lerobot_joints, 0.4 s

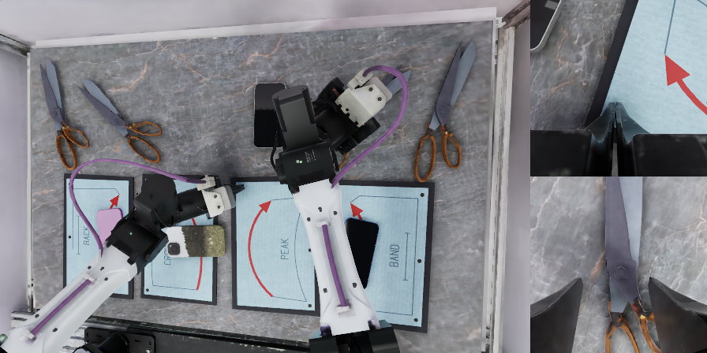R joints 15 141 118 -39 44 53, 567 -251 44, 52 -57 -63, -76 -65 -3, 63. L joints -29 122 72 9 34 26, 409 -17 25, 28 -80 -53, -94 -33 0, 0. Camera 456 -199 681, -3 19 -98, 1 -98 -19
{"right_j1.pos": 14.8, "right_j2.pos": 140.8, "right_j3.pos": 118.3, "right_j4.pos": -38.6, "right_j5.pos": 44.4, "right_j6.pos": 53.2, "right_grip.pos": 76, "left_j1.pos": -29.1, "left_j2.pos": 121.8, "left_j3.pos": 72.3, "left_j4.pos": 9.1, "left_j5.pos": 33.7, "left_j6.pos": 26.0, "left_grip.pos": 0}

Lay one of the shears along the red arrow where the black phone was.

{"right_j1.pos": 14.8, "right_j2.pos": 143.6, "right_j3.pos": 118.0, "right_j4.pos": -38.6, "right_j5.pos": 44.2, "right_j6.pos": 53.2, "right_grip.pos": 75, "left_j1.pos": -29.2, "left_j2.pos": 121.9, "left_j3.pos": 72.3, "left_j4.pos": 7.3, "left_j5.pos": 32.9, "left_j6.pos": 26.0, "left_grip.pos": 0}
